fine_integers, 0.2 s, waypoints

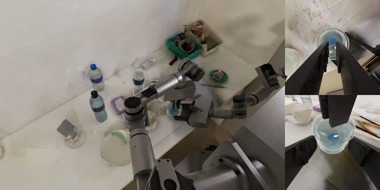R 308 -28 28, 77 40 -50, 46 -89 1, 69. L 334 -17 72, 0 0 -100, -51 -86 1, 15. Camera -4 467 952, 45 -36 -81, -63 -78 0
30775,-2842,2817,-24613,-6126,-14306,6862,33385,-1663,7249,30237,-8329,-47,1474

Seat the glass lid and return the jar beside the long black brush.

30757,-2815,2817,-24602,-6126,-14271,2700,33436,-1577,6573,30246,-8334,-7,0
